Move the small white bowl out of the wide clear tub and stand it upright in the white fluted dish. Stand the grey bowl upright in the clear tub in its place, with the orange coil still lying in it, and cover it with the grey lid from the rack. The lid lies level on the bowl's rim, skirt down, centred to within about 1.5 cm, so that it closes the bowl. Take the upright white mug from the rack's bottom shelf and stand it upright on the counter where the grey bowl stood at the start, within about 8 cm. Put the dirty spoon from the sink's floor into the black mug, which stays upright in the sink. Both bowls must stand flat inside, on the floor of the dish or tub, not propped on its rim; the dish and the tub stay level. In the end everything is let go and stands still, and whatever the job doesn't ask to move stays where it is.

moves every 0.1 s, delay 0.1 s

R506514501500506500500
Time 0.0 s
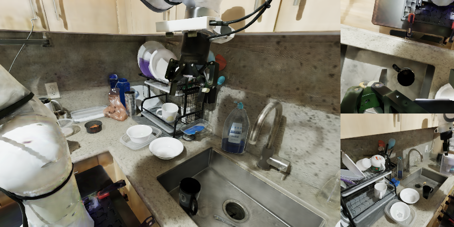C524 R513538358484595473421504562088e425465313

R512528503500511499500
R522548505501519499500
R528563506502525499500
R534576508502531499500
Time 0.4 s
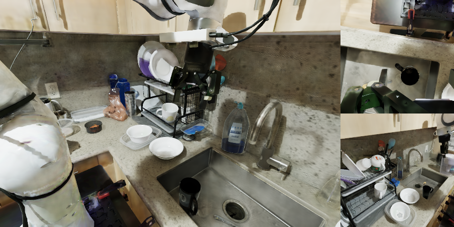C524 R517548359483595475430506571088e429465316

R537583508502535499500
R539587510502537499500
R540588510502538499500
R541588510502538499500
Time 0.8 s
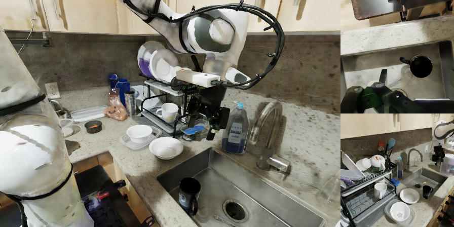C524 R530576362477596486462505593088e444466326

R541587510502539499500
R542587510501539499500
R543587510501538499500
R545586510501538499500
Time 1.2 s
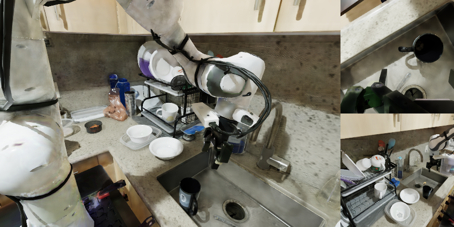C524 R539600364475597496494503600088e459471335

R547586511501538499500
R548587510501538499500
R549587510501537499500
R546580510500534499500
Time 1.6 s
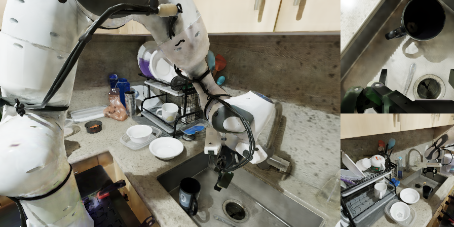C524 R550625366477597506531501595088e477482344

R542572510501530500500
R536559511501525500500
R532549511502522499500
R524531509502516499500
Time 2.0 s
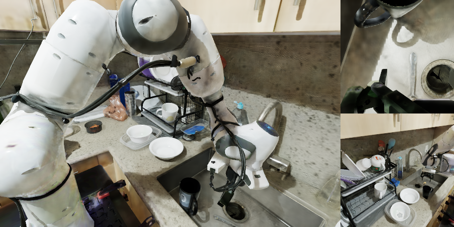C524 R559646368480597511556501583088e490495350

R517517508502510499500
R512506506502506500500
R509500506502505500500
R507499505502504500500
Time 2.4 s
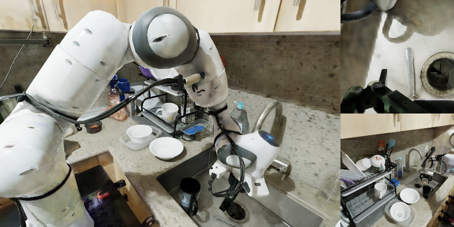C524 R562649368481597512559501581088e493499351

R505500505502504500500
R503500503
R502501502
hold
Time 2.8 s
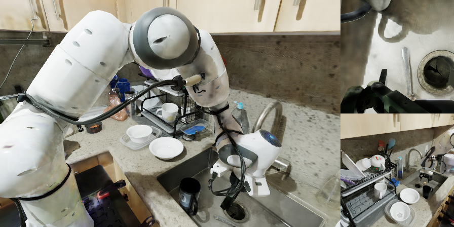C524 R563648370482597514562500579088e493500350

hold
hold
hold
hold
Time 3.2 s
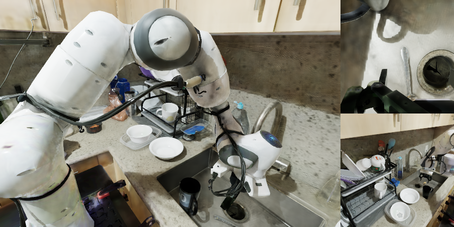C524 R563649370482597515562500578088e494500350

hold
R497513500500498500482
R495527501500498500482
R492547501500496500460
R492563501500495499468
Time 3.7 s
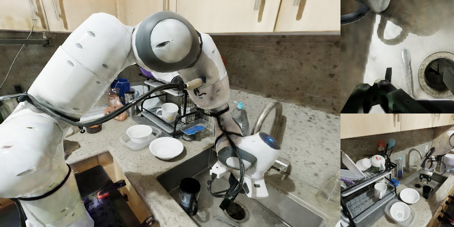C524 R561654370481597514562501579067e496503351

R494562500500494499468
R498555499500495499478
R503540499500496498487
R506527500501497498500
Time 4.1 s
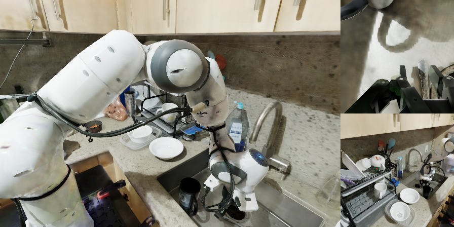C524 R558671370479597513560502580036e500513353

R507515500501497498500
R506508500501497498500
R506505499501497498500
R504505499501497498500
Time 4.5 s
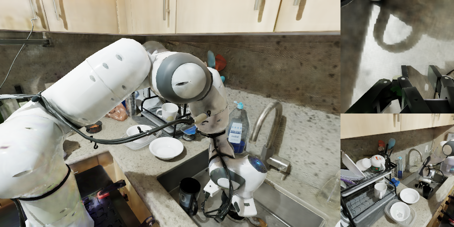C524 R559675371480597513559502580036e502518353

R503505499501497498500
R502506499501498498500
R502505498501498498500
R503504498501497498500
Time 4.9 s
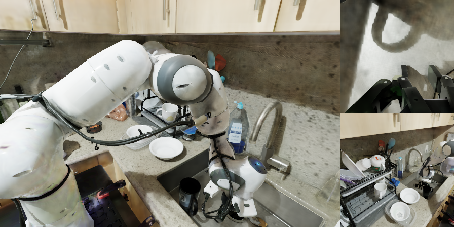C524 R559676371480597513560501580036e503518353

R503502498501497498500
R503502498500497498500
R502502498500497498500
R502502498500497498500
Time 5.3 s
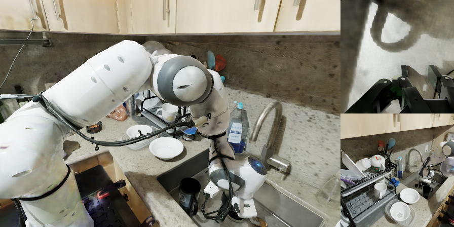C524 R559676371480597513559501581036e503519353

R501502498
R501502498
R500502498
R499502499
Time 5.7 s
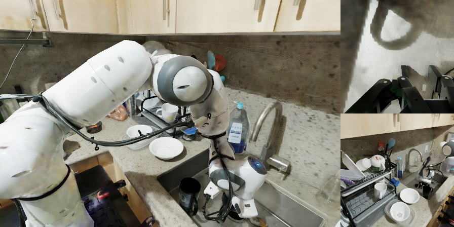C524 R560676371481597513558500582036e503519353

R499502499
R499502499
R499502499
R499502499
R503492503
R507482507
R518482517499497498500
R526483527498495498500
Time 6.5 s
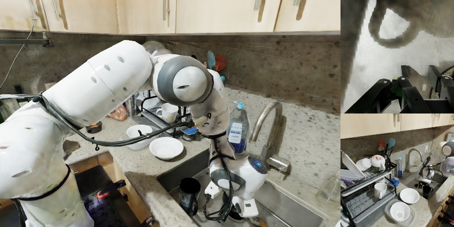C524 R562675372483597514557498582036e503519354

R529487531496493498500
R529493531495493499500
R521503521494495500500
R514511511494497502500
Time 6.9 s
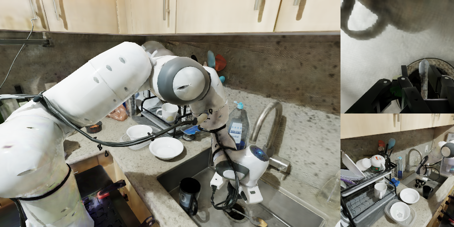C524 R571672383487598513551495586036e502522357

R507513502495499503500
R504509497495500503500
R502505496496500503500
R500502496496500503500
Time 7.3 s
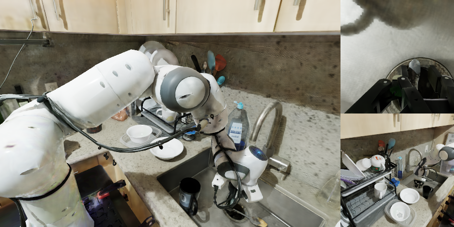C524 R573676384487598512550496587036e503526359

R499500497496500503500
R498501496496501503500
R497501496496501503500
R497501496496501503500
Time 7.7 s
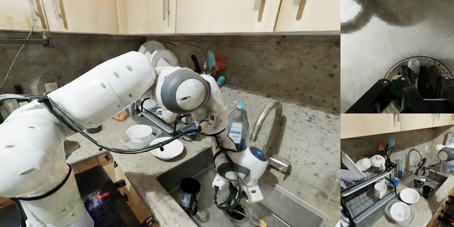C524 R573676384488598512550496587036e503527359

R497501496496500503500
R497501496496500503500
R497501496496500504500
R497501496496501503500
R497501496497501502500
R497501497
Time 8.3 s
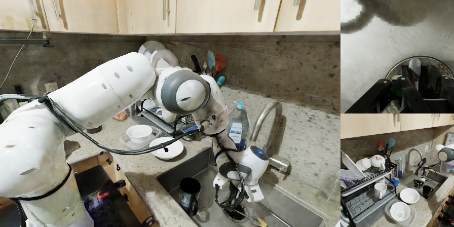C524 R573677384486599510551499586036e503527359

R497500498
R497500498
R497500498
R498500498
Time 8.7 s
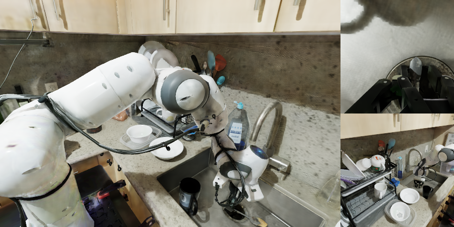C524 R573677384485599509551500586036e503528360

hold
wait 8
R498500499500500500464
R498500499500500500464
R499500500500500500467
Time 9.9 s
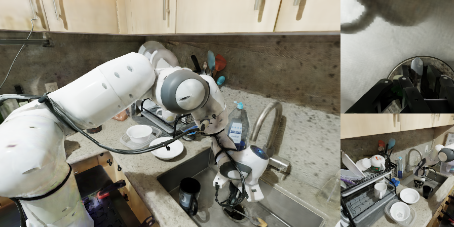C524 R572676382484598508551501586024e503527360

R501501504501499499476
R501501506501499499483
R501501506501499499484
R501501506501499499484
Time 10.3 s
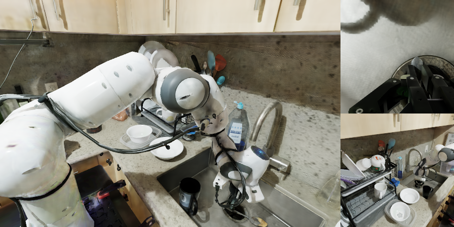C524 R572676382484598508551501586016e503527360

R501501506
R502501506
R502501505
R502501505
R502501505
R502501505
R502501503
R502501502
R502501500
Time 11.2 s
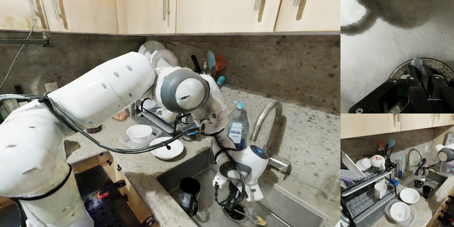C524 R572676384484598508550501587016e503527360

R502501499
R502501498
R502501498
R502501498
R502501498
R502501498
R502501498
R502501498
R496490492
R489479487
R471472471
R454464457
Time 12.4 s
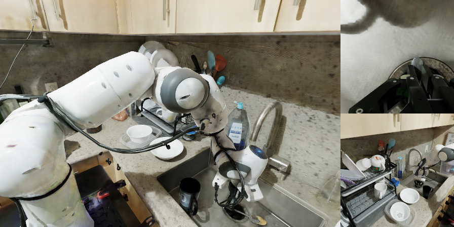C524 R571676382486599508549500587016e502524359

R440450451504502505490
R432436452507503508490
R433414467514504517490
R436398481520505524490
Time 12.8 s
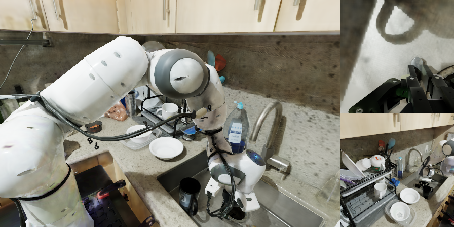C524 R557668367480597510550502587016e500512352

R438386494525506531490
R443381499528507533490
R445384503528507534490
R447389506528507534490
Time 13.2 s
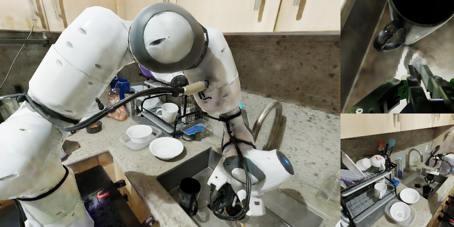C524 R541640364451581533555499584016e495497338

R452396514528507534490
R459402520528506534490
R468410529527506535490
R474415535527506535490
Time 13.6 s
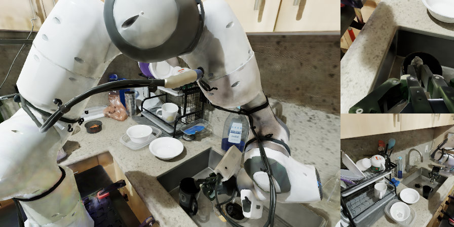C524 R528614367431548554560496580016e494494329

R482426537524505534490
R487435537522505533490
R492447530517503527490
R496456522514502522490
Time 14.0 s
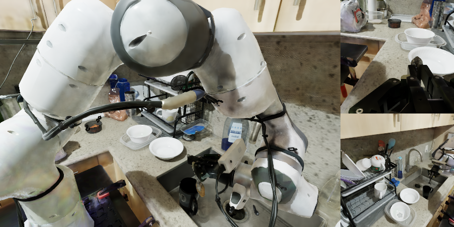C524 R521597378425512565565497576016e498498326

R500465512508501515490
R503471505504501510490
R504475501502501507490
R504476500501500506490
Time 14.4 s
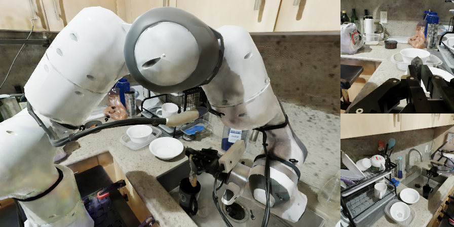C524 R521595381425502566566497575016e500501326

R503477500500500506490
R503478500500500505490
R502482500500500504490
R501487500
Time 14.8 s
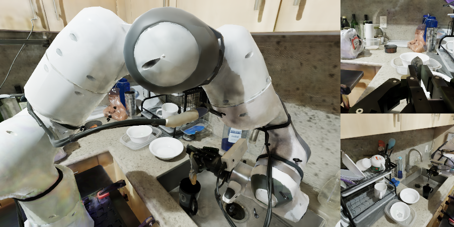C524 R522591381425498566566499575016e500501325

R499492500
R499495500
R498498500
R498499500
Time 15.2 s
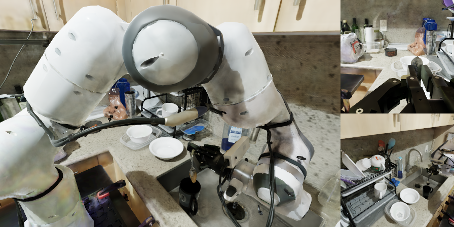C524 R522589381425497566566500575016e500501325

R498500500
R497501500
R497501500
R498501500
hold
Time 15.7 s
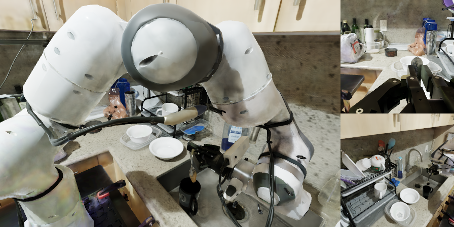C524 R521589381425497566566501575016e500500325

hold
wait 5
R500516500
R500530500
R500549500
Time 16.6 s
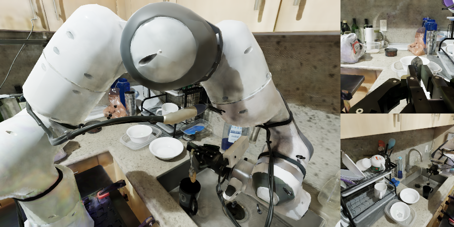C524 R521590381425498566566501575016e501502325

R500563500
R501573500
R502577500
R504575500502497499490
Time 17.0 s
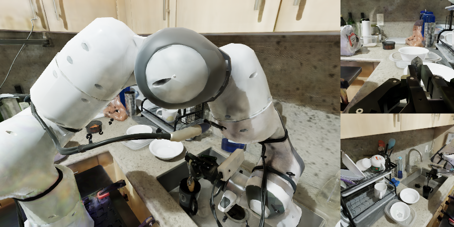C524 R521606382427498568568502573016e505510325

R504572500501497499490
R504561499501496499490
R503550499501496498490
R503534499501496498490
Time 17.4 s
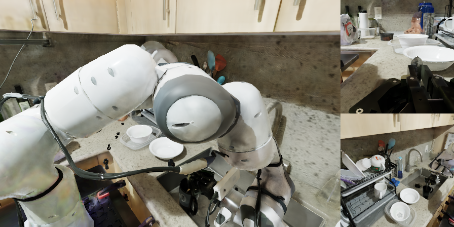C524 R521623382428497569569502572016e510523326

R503523499501496498490
R502515499501496498490
R501511499500496498490
R499510499500496498490
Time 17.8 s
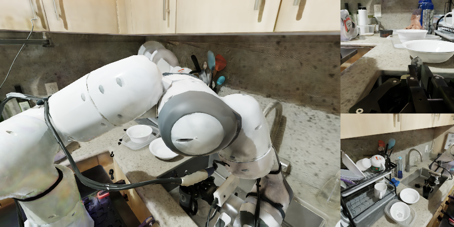C524 R522626382428497569569501572016e511527326

R498510498500496499490
R497510498500496499490
R498508498501497499490
R499505498
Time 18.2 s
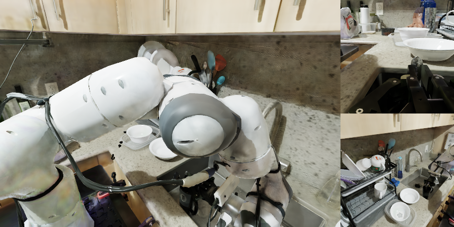C524 R521628382426498567567500574016e512528326

R500501498
R500498498
R500496498
R500495499
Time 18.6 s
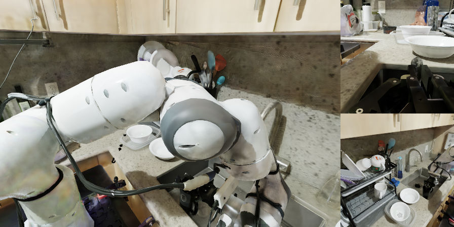C524 R521629382425499567567500575016e512530327

R500495499
R500496499
R500497499
R499498499
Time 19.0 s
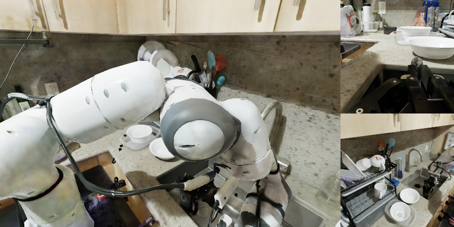C524 R522629382425498566566499575016e512530327

R499498500
hold
R500498500499500500519
R500498500499500500519
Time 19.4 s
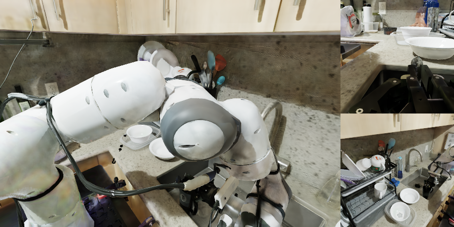C524 R522628382425498566566499575016e512530327

R500498500499500500519
R499499500499500500511
hold
hold
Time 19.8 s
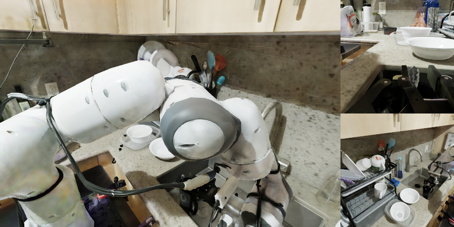C524 R522628382425498566566499575035e512529327

hold
hold
hold
hold
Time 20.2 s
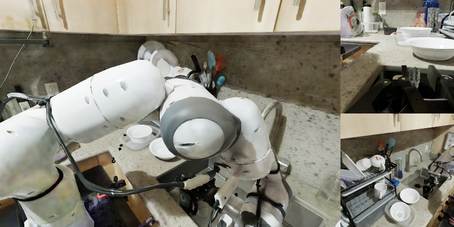C524 R521628381425498566566499575035e512529327

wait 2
R504490498
R507478495
R512460490
R515445486
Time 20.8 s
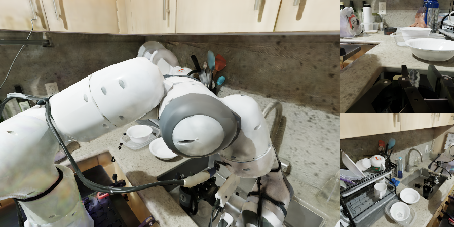C524 R523624381425499566566500575035e511525326

R499445499500498493500
R482450514500497485500
R458465535499494476500
R440481551498492468500
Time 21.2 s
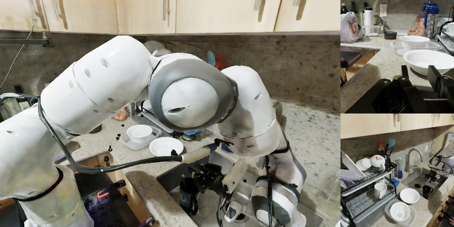C524 R521609384424509564564491577035e502508330

R428490559497491464500
R423493561498490462500
R425493558498492462500
R429492556499494462500
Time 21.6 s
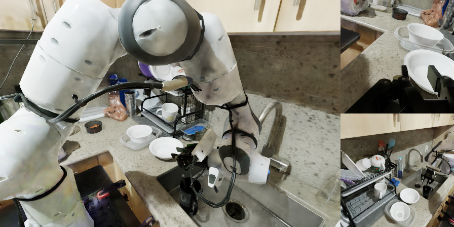C524 R503608401424535555549476584035e487489338

R432492554500494462500
R434491553500494462500
R437491552500494462500
R439491551500494462500
